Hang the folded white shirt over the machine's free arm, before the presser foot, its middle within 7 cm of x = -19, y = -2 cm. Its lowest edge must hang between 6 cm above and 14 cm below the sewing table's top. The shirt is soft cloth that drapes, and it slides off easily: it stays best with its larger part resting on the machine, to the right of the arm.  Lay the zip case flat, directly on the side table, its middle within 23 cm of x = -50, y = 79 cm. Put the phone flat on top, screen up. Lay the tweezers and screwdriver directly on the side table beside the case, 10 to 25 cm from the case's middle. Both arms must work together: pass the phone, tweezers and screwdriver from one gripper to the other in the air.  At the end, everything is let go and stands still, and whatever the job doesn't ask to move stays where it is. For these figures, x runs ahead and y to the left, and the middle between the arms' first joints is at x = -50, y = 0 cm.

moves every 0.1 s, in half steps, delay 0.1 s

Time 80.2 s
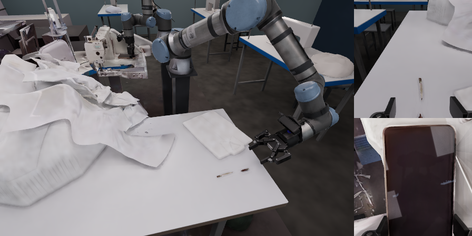C539 R402645638500600500503500600081 L570642367413542474471500596071

R503464497
R506458494
R511456491
R514454490
R511464491
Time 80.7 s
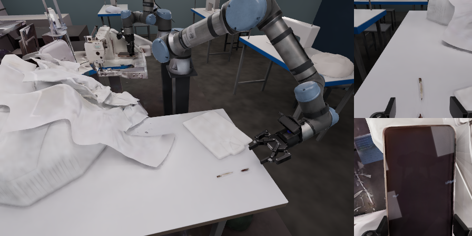C539 R403640637500600500503500600081 L570642367413542474471500596071

R513464492
R514464490
R516460491
R517456489
R513464492
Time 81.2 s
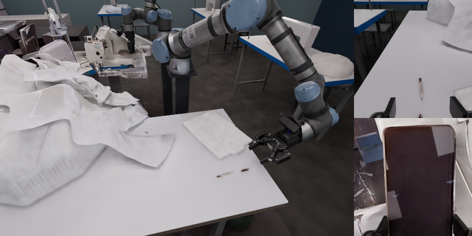C539 R405635636500600500503500600081 L570642367413542474471500596071

R508474494
R506484496
R503492497
R501494498
hold
